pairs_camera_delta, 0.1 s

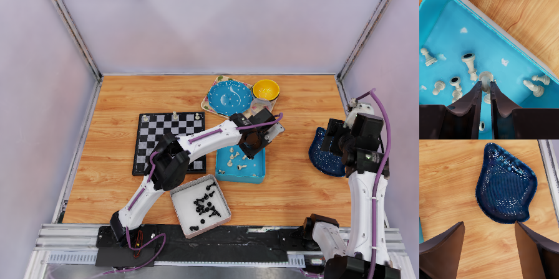R 398 11 842, 21 -30 93, 97 21 -15, 60. L 156 54 1003, 36 27 89, 53 73 -43, 9. Camera 958, -2 -51 -86

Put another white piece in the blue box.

R: position x=+0 y=+0 z=+0 | L: position x=+4 y=+15 z=+17 rotation rx=-0.9 ry=-1.4 rz=+0.5 grip=-9
